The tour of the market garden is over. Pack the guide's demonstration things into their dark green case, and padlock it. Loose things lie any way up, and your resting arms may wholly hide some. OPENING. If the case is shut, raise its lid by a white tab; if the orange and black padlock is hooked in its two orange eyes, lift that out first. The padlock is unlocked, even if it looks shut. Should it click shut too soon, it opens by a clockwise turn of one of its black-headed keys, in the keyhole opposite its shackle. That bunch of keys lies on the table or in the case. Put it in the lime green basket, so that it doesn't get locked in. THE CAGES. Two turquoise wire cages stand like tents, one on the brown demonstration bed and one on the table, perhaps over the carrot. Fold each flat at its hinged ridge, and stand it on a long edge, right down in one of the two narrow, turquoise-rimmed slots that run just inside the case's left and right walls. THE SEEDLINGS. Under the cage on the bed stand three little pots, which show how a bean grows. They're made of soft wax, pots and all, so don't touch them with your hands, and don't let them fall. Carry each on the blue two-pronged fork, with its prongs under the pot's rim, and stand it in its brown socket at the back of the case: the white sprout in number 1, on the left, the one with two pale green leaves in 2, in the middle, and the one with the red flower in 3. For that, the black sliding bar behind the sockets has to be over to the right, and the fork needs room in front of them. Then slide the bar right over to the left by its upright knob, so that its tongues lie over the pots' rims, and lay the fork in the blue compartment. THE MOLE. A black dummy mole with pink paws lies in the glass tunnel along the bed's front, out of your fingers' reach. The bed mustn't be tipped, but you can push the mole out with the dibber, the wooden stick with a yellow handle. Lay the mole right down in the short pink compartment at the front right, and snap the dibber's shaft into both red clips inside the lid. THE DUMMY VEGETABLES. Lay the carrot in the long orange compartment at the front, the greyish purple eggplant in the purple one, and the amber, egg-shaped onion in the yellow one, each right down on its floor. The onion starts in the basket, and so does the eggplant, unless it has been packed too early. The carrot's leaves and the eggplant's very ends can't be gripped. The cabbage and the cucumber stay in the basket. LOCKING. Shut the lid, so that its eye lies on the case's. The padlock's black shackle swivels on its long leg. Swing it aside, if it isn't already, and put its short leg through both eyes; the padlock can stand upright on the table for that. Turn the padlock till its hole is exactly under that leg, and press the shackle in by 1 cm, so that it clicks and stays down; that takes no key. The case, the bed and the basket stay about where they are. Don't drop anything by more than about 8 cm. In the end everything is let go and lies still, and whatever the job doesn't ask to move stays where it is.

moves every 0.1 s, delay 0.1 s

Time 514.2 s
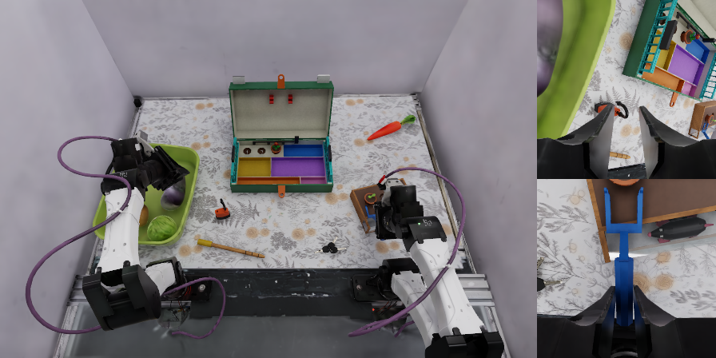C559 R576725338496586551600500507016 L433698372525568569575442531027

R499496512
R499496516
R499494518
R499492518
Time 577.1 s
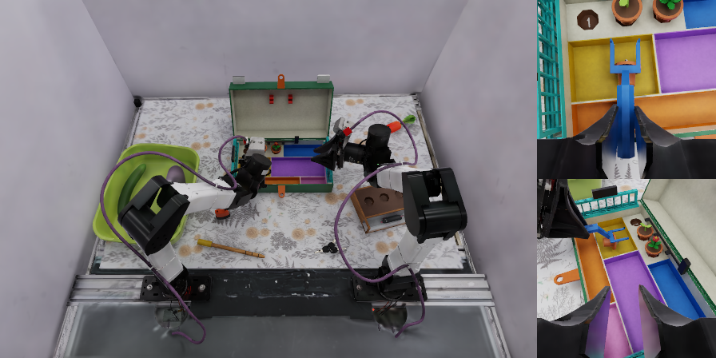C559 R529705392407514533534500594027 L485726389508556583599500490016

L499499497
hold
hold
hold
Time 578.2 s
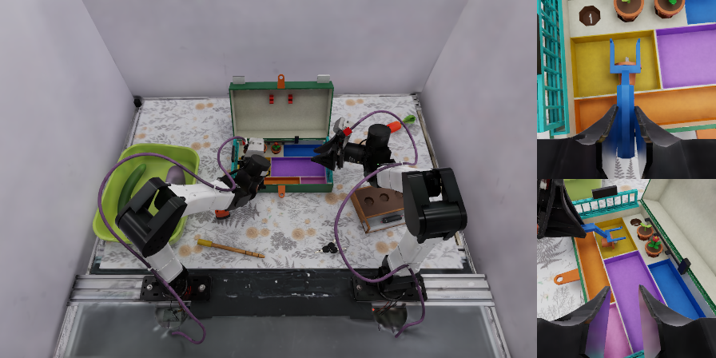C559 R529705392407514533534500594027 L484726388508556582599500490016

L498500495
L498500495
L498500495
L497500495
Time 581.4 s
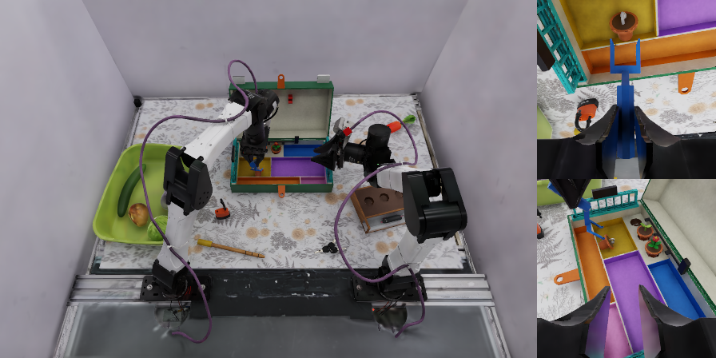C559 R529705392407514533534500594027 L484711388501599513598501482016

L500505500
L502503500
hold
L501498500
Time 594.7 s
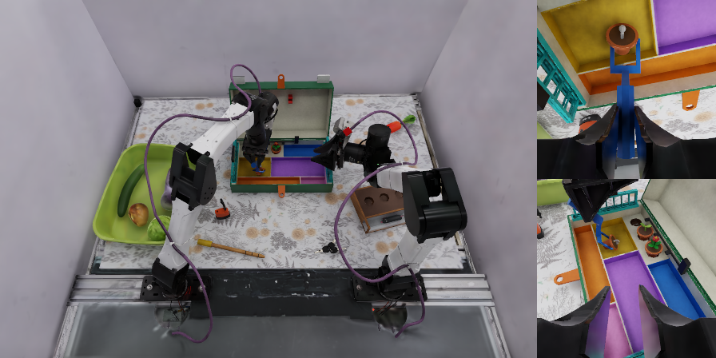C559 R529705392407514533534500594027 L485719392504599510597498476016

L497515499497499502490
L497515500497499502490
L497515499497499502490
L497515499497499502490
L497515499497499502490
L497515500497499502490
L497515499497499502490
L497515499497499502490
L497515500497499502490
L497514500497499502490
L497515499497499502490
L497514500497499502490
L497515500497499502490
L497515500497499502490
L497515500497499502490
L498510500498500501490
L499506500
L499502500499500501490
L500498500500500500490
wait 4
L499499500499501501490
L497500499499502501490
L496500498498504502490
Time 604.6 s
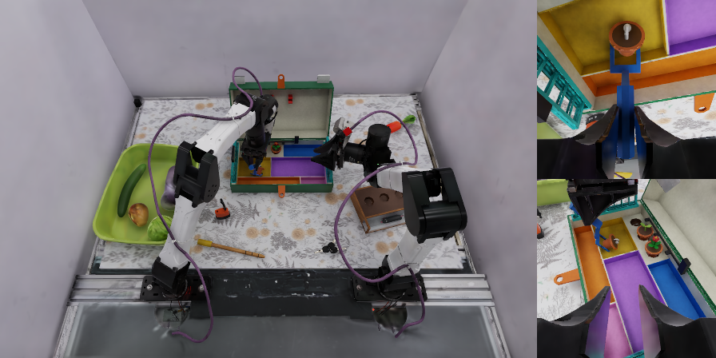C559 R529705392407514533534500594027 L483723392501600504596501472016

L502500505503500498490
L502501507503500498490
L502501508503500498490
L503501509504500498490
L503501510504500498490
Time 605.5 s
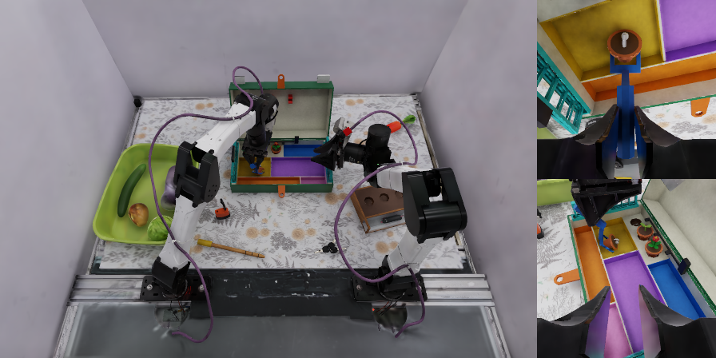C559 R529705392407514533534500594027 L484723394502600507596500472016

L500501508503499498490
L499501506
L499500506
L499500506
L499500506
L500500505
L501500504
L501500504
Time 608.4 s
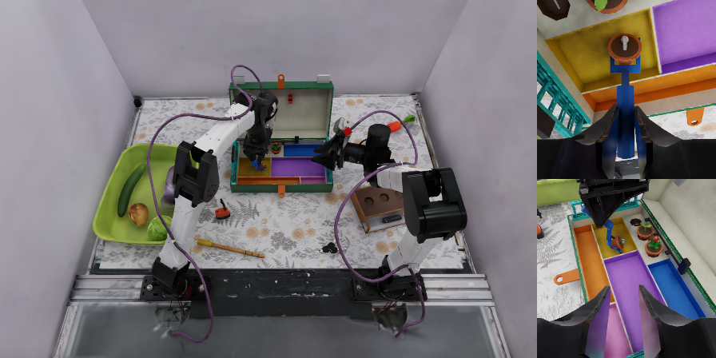C559 R529705392407514533534500594027 L485723397505599511596498473016

hold
L502500503
L503500505
L503500505
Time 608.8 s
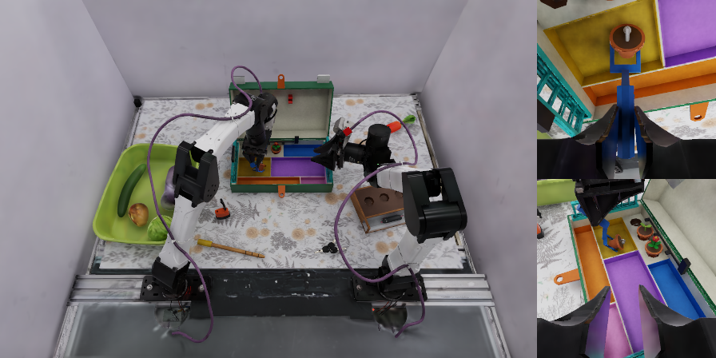C559 R529705392407514533534500594027 L484723395503600508596499473016

L502500505
L502500505
L502500505
L503500505
L503500504
L503500504
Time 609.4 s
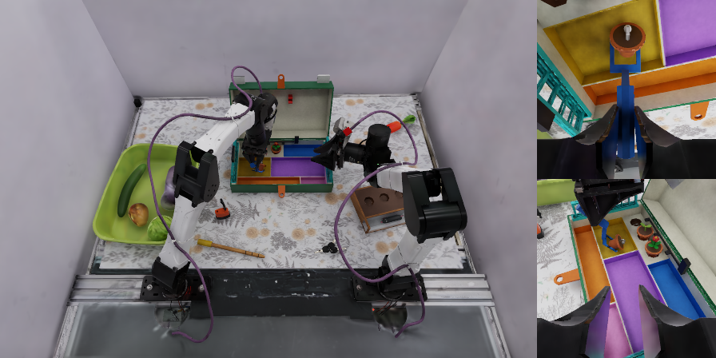C559 R529705392407514533534500594027 L484723395503600508596499473016

L502500504
hold
hold
hold
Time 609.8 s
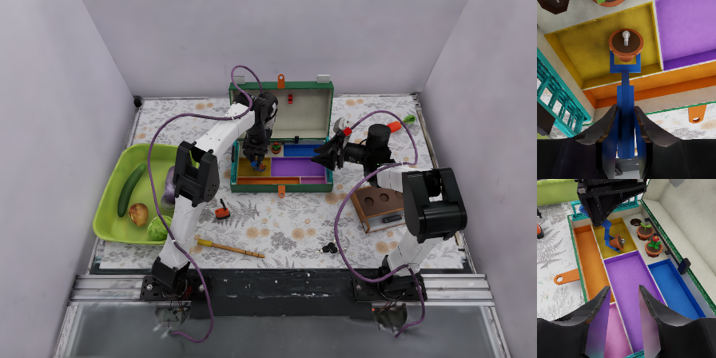C559 R529705392407514533534500594027 L485723396504599510596499473016

hold
L500499500
L500498501501500500490
L501498501
L500498500
L500498500
hold
L500498499
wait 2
L500498500
L500498501501500499490
hold
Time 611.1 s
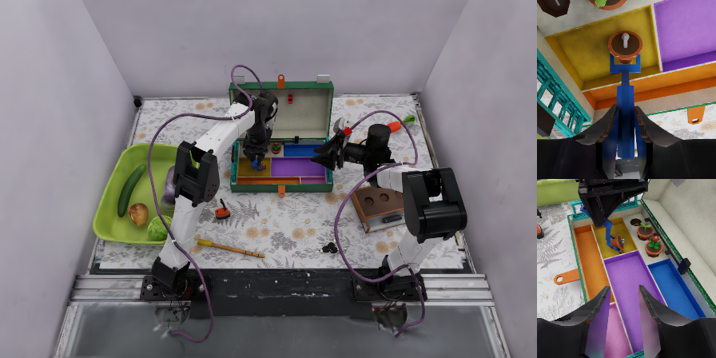C559 R529705392407514533534500594027 L485723397504599510596499473016

L500500501
L500500501
L500500502
L500500502501500499490
L500499503
hold
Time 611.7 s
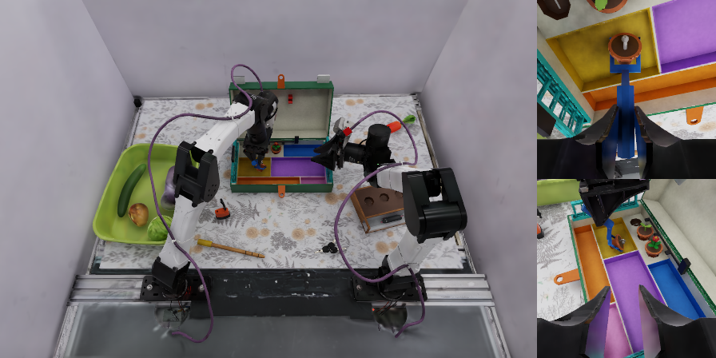C559 R529705392407514533534500594027 L486723397505599511596498473016

hold
hold
hold
hold
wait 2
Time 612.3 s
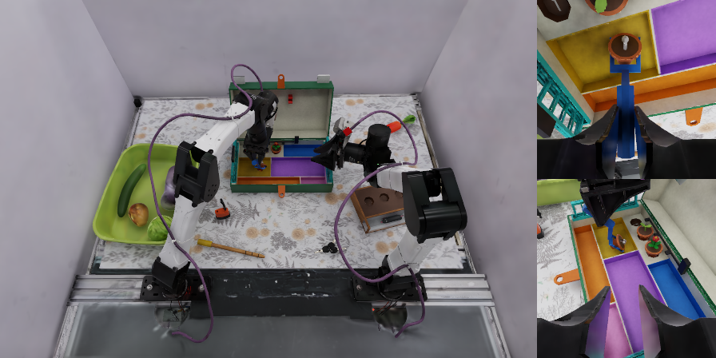C559 R529705392407514533534500594027 L486723398505599512596498473016

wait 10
L500499500501500500490
L500498501
L500497502
L500495502
L501495503502500499490
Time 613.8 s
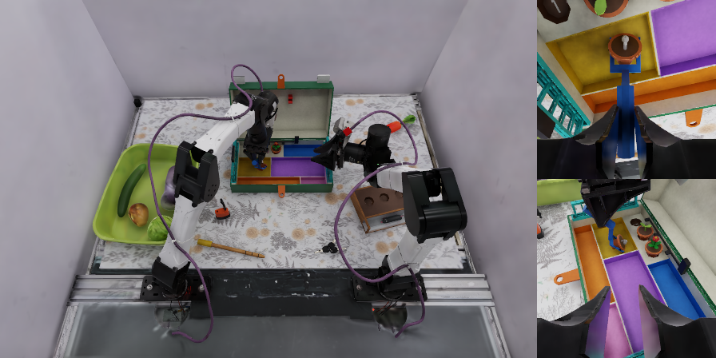C559 R529705392407514533534500594027 L486723398506599512596498473016

L501494503
L501493504
L501492504
L501492505503500498490
L501491505503500498490
L501491505503499498490
L501491505503499498490
L500490506503499498490
L500490506503499498490
L500490506503499498490
L500490506503499498490
L500490506503499498490
L500490506503499499490
L500490506503499499490
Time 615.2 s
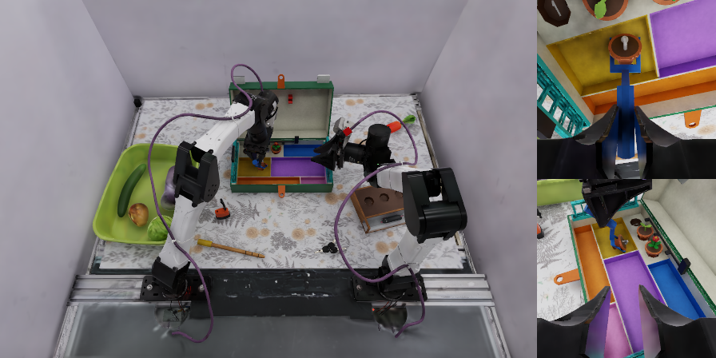C559 R529705392407514533534500594027 L486723398506599513596498473016

L500490505503499499490
L499494502
L498497500
L499497499
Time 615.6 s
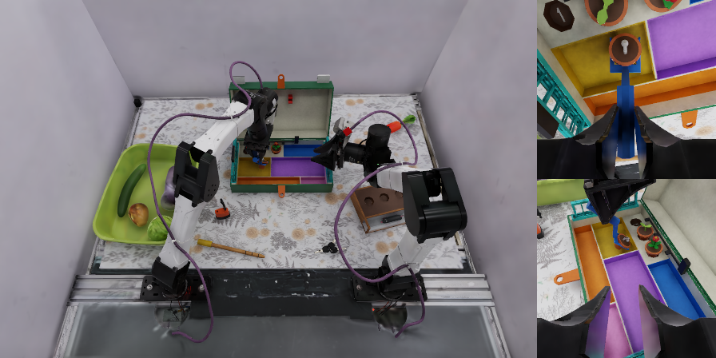C559 R529705392407514533534500594027 L487721400507599515596497473016

L500497499
L500498499
L500497499
L500498499
L500498499
L500498499
L500498499
L500498499
L500498499
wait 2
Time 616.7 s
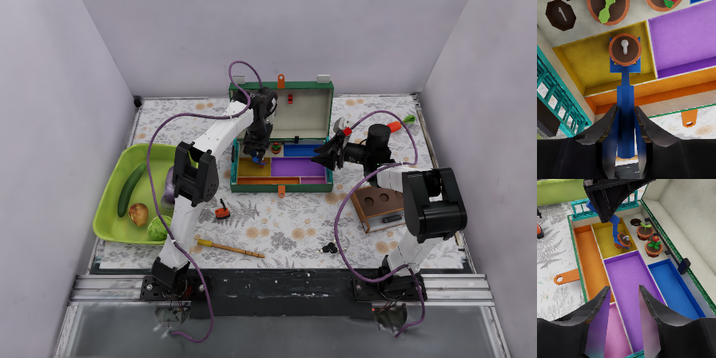C559 R529705392407514533534500594027 L486721400507598516596497473016

hold
L500502499
L500502499
L500502499
L500502499
L500502499
L500502500
L500500500
L500498500500500500490
L500496500
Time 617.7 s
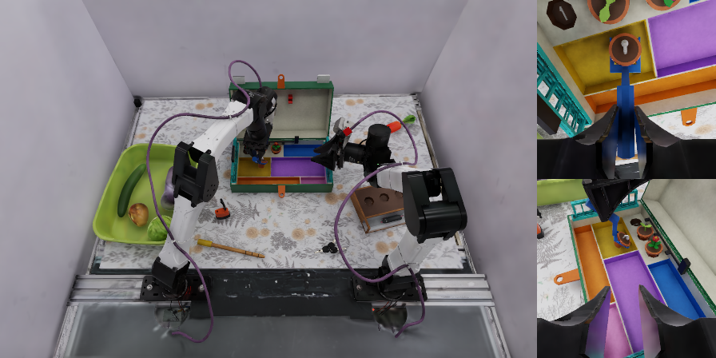C559 R529705392407514533534500594027 L486720400507598516596497473016

L501494501502500499490
L501493502
L501491502503500498490
L501490502503500498490
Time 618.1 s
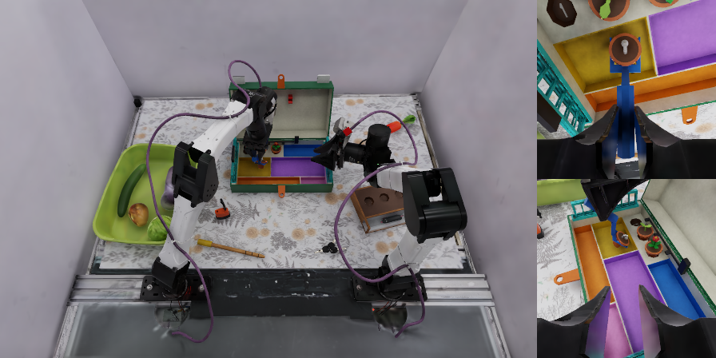C559 R529705392407514533534500594027 L486720399507599515596497473016

L502490502503500498490
L502492502503500498490
L501493502
L501495502
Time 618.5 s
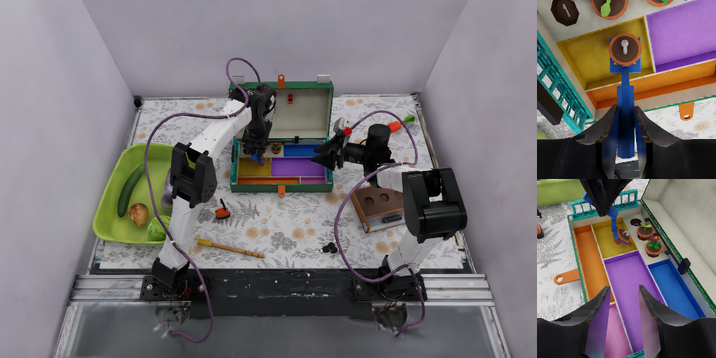C559 R529705392407514533534500594027 L486717399508598518596497473016

L501497502
L501498502
L501498502
L501498499504500499490
L500497497506499499490
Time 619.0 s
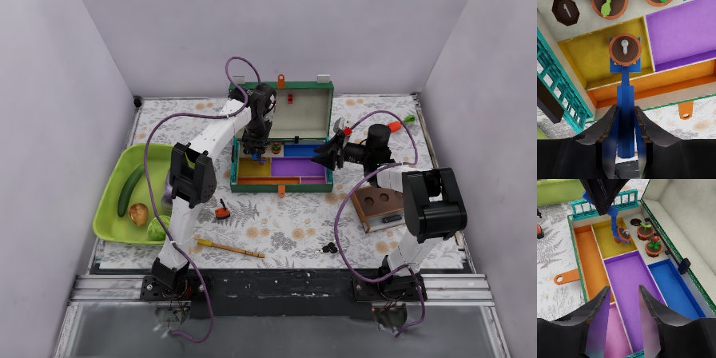C559 R529705392407514533534500594027 L486717399509598518596496473016

L499496495509499499490
L501493499512498499490
L504495503511498499490
L507498506509499499490
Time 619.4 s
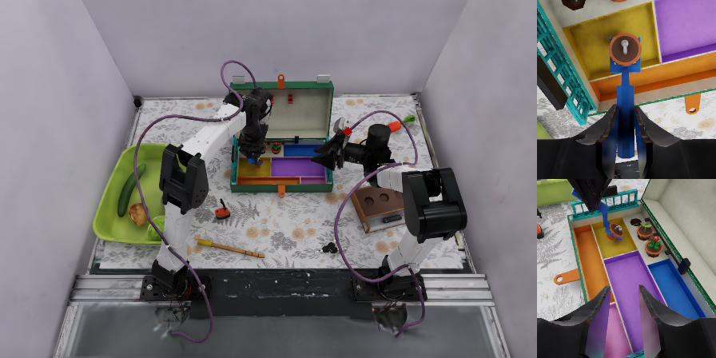C559 R529705392407514533534500594027 L483715396508597522597498474016

L507502506509498499490
L504505503510497499490
L502505499513495498490
L503500500517494497490
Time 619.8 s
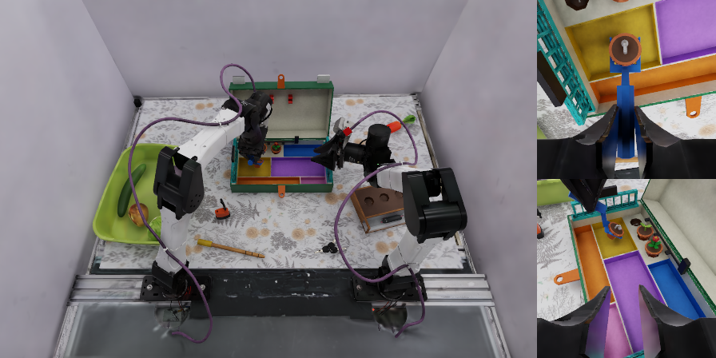C559 R529705392407514533534500594027 L483716394507596528597500476016

L505497504520493496490
L506497507521493495490
L506500509521492495490
L505502509521492495490
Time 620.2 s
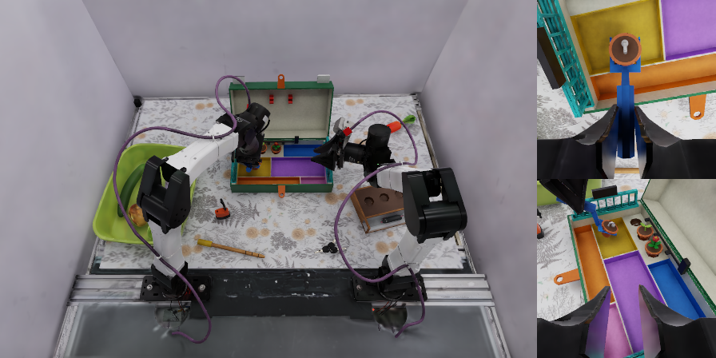C559 R529705392407514533534500594027 L481716390507591540598501481016

L506500511517493496490
L508498514513495497490
L508497515512495497490
L505500512512495498490
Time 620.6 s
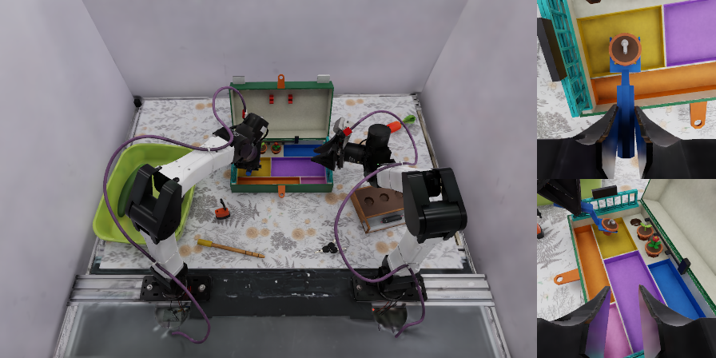C559 R529705392407514533534500594027 L481716390507586551599500486016

L502503508515493498490
L501501508517492498490
L502499511520490498490
L502497514522489498490
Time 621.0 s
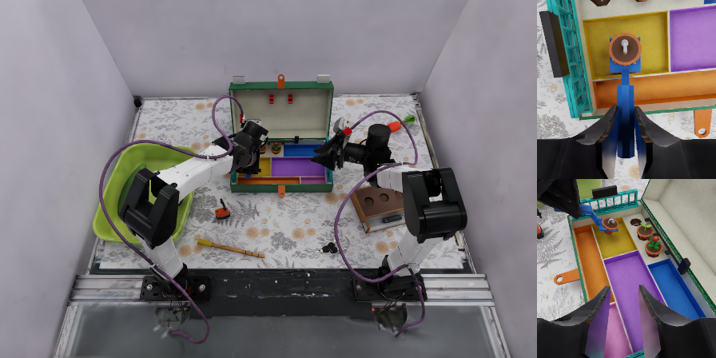C559 R529705392407514533534500594027 L480718388504581559600501491016

L502497515522488498490
L500497514522488497490
L501495515519490497490
L502493515515492497490
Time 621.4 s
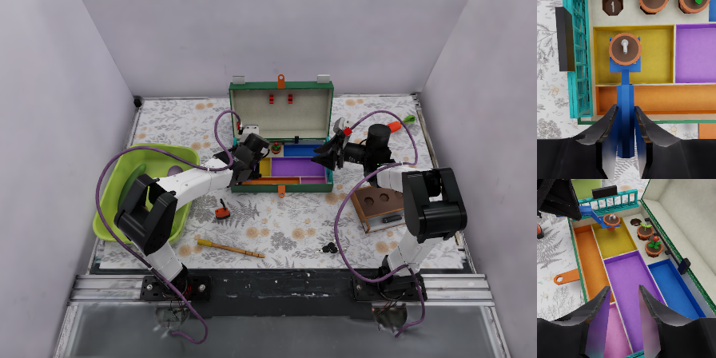C559 R529705392407514533534500594027 L479720388499571570600502499016

L503492516513493497490
L503494516511494498490
L500498520510492499490
L499500525509491500490
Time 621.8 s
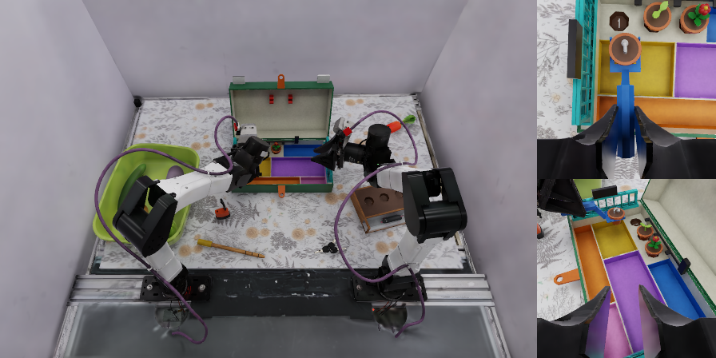C559 R529705392407514533534500594027 L478718391496565576600501504016

L500501522507492500490
L501504521506493500490
L502503519505495500490
L502500522505494499490
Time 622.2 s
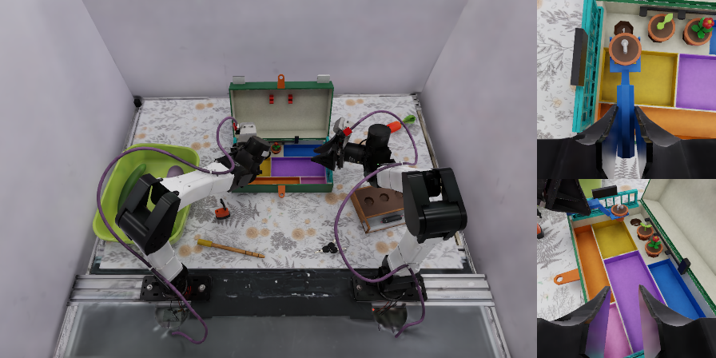C559 R529705392407514533534500594027 L478718393493562578600501508016

L501501524505494499490
L501503526505494499490
L499506525504495500490
L500506524503496500490
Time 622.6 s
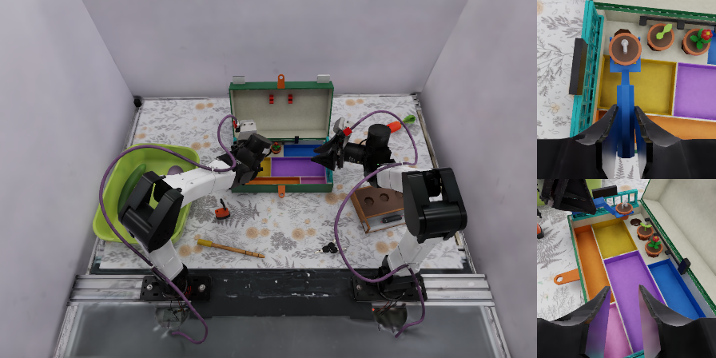C559 R529705392407514533534500594027 L478718396492561579599500510016

L501505524503496500490
L502505523503497500490
L502506522503498500490
L502507520503498500490
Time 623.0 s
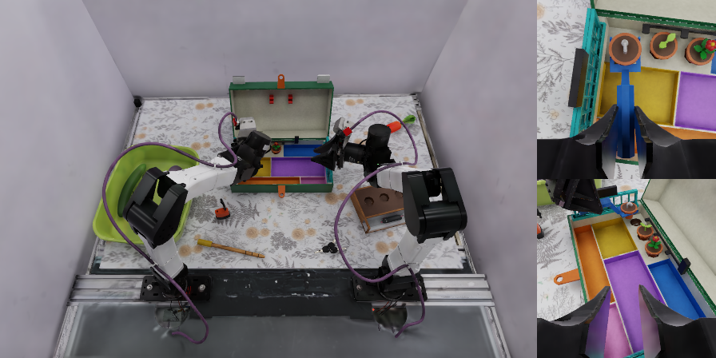C559 R529705392407514533534500594027 L477719399490561578599500513016

L502506518503499500490
L503503516503499500490
L504502515503499500490
L504503514
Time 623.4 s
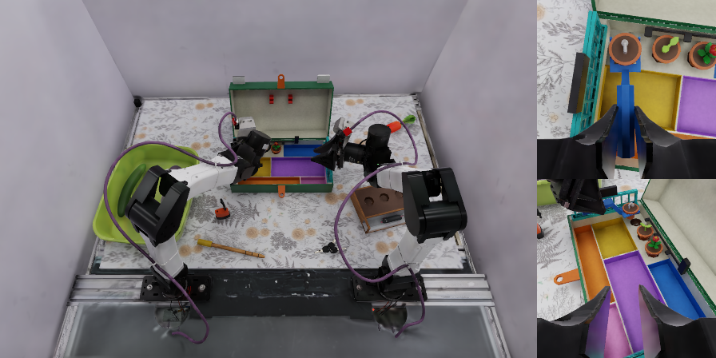C559 R529705392407514533534500594027 L477720400489561578599500514016

L504503514
L502504511
L500502507
L499499504
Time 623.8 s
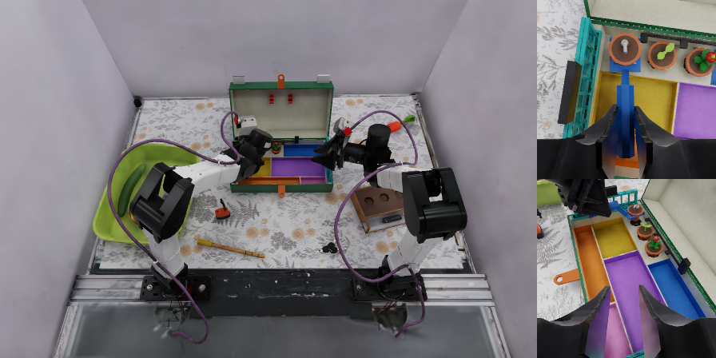C559 R529705392407514533534500594027 L478722403489561579599499514016

L499497503
L499498501
hold
hold
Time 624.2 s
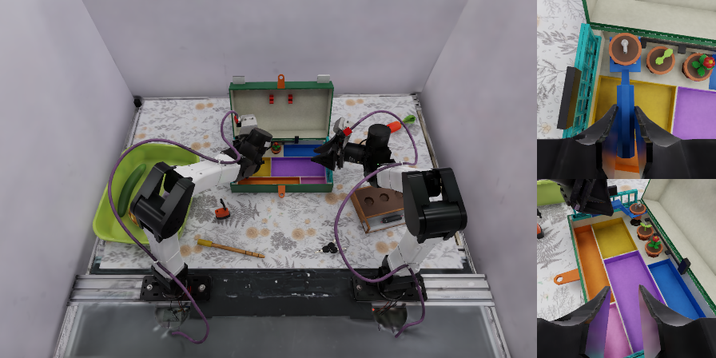C559 R529705392407514533534500594027 L478721404489559580599499514016

hold
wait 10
L498503499498500500490
L497505499497500500490
L497505499497500500490
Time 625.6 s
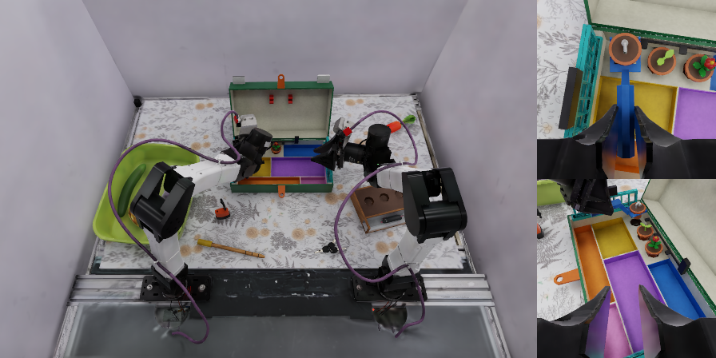C559 R529705392407514533534500594027 L478721404489559580599500514016

L498505499497501499490
L499505500497501499490
L500505500497501499490
L501506499497501499490
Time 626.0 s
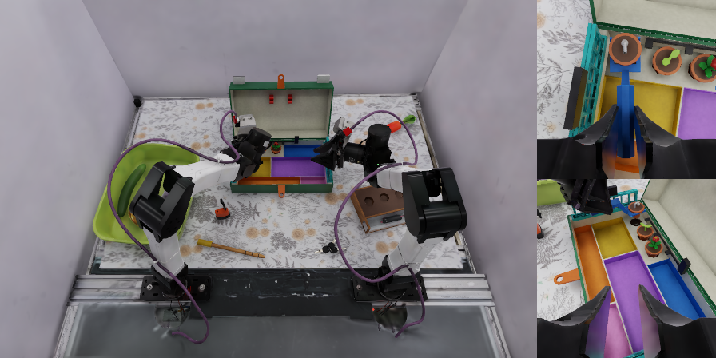C559 R529705392407514533534500594027 L477721404487560579599501515016

L502508499497502499490
L503506500498502498490
L503505500498502498490
L503505500498502498490
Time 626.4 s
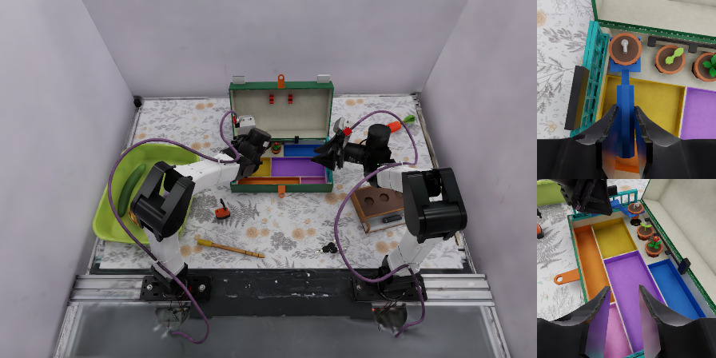C559 R529705392407514533534500594027 L476722404487560579599501516016

L503504500498502498490
L503504500498502498490
L503504500498502498490
L503504499
L503503499
L502501500
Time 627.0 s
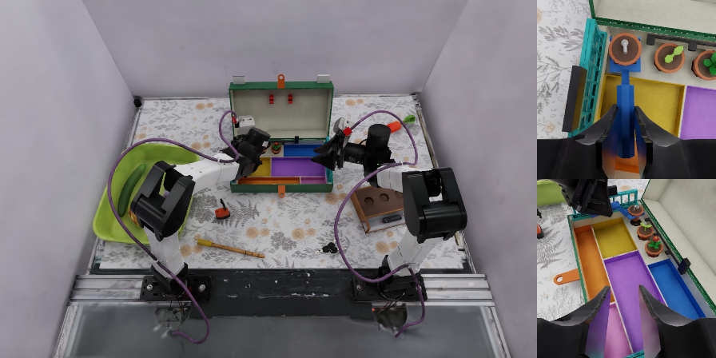C559 R529705392407514533534500594027 L477723404489562578599500514016

hold
hold
hold
hold
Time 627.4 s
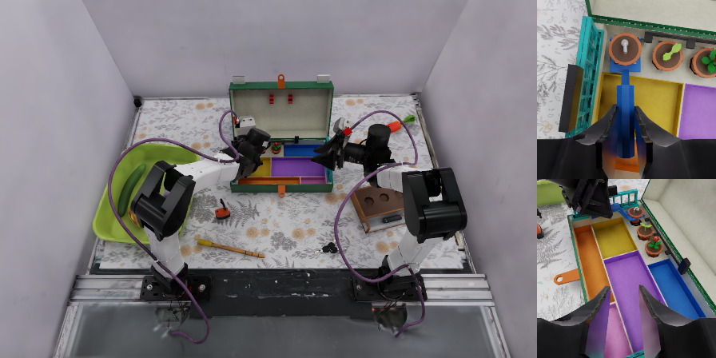C559 R529705392407514533534500594027 L477724403490563577599500514016

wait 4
L500500500
L500502500
L500502501
L500503501
L500503501
L500503501
L500505501
L500507501
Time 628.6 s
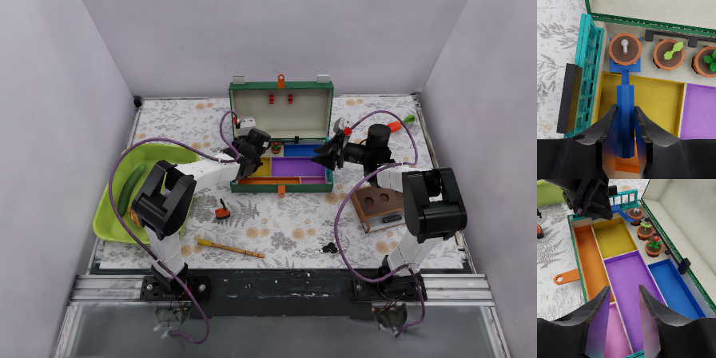C559 R529705392407514533534500594027 L477724403489563577599500514016

L500509501
L499511499
L499513498
L498514497
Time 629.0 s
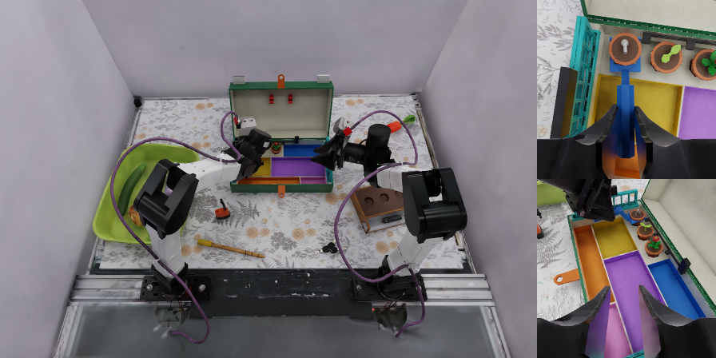C559 R529705392407514533534500594027 L478725404490562578599499514016

L497512497
L497510497
L497507497
L497507496
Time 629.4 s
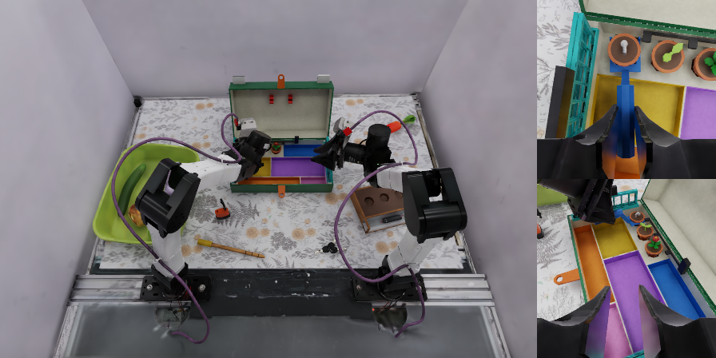C559 R529705392407514533534500594027 L478727405490562578599499514016

L497507496
L497507496
L498506497
L499503498
